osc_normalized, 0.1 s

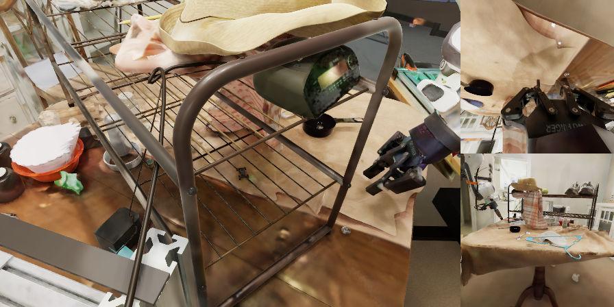R 400 458 72, 50 -8 -86, 18 98 2, 41. Camera 661 892 496, 4 -76 -64, -100 -6 0

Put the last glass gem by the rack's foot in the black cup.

[0.000, 0.071, -0.009, -0.004, -0.015, 0.005, 0.02]
